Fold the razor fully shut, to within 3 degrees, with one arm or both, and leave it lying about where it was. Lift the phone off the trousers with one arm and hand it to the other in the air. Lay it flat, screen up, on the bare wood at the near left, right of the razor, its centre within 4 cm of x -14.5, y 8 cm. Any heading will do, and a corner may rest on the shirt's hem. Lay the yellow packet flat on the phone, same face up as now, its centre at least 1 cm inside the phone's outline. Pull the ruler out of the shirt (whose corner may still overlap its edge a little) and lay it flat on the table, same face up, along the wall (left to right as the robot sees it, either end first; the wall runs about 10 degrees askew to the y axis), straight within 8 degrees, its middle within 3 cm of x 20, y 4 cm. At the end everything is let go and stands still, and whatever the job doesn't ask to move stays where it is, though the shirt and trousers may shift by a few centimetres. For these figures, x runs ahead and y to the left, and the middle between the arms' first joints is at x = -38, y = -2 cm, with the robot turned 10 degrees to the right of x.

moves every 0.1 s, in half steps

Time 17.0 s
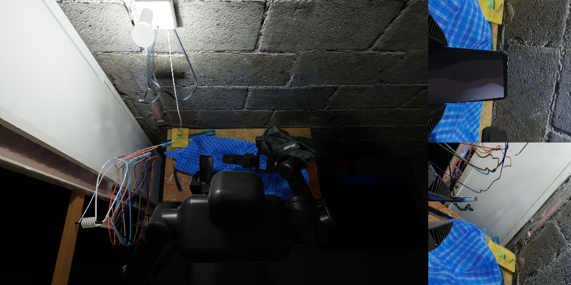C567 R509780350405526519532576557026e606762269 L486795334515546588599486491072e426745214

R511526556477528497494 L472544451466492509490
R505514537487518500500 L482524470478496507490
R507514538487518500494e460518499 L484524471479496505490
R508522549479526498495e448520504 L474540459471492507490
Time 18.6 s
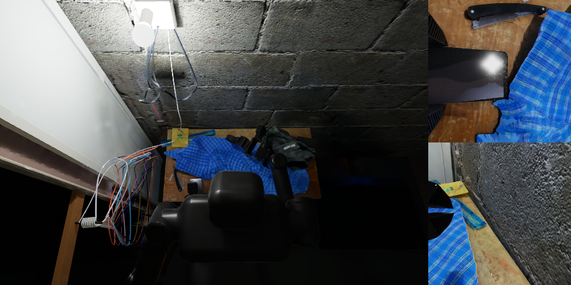C567 R515798385434553553553583483005e584769278 L472823309496588547599499510072e436746211

R489542555480526499495 L498520499
R490530536487516500500e498494529 L499510502
R485534528489512499500e509492530 L500506500e484504509
R483552536487514495500 Le481502510
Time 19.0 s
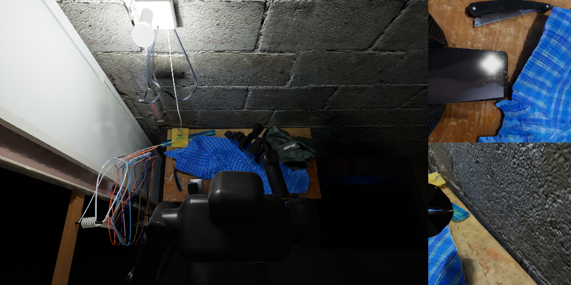C567 R513806395443561556550579465000e579769284 L473825308496588547599499510072e434746212

R469558536483516498500
R483534523491510500500
R484534521491510500500e505490530 L498502499499502502514
R483550532489514499500e498486542 L498502499499502502510
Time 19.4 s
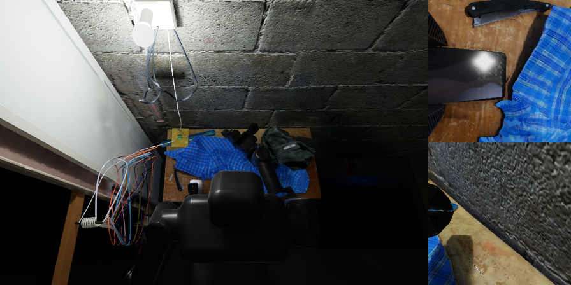C567 R509815402449566556546576453000e574767290 L472825309496588547600500509075e433747213

R480548525491508495500 L498502499499500502508
R478538515495504497500 L499492497
R476532515497504501500 L501482498e487496502
R470522505e498490524 L486458509506496501500e482486495
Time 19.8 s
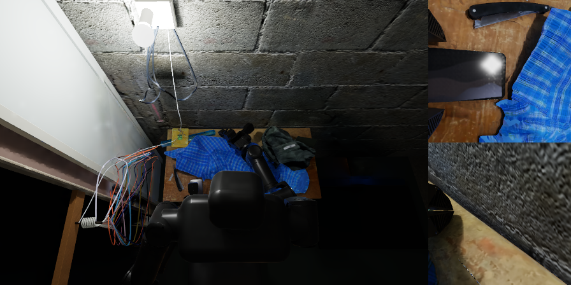C567 R505823405452568555544573448000e571766296 L472822309495588547600500510081e432746212

R464510499e505490521 L474444515511494501500
R466504495 L454452518514488503490
R465500493 L441466525518486505490
R470500493 L443478522516488504491
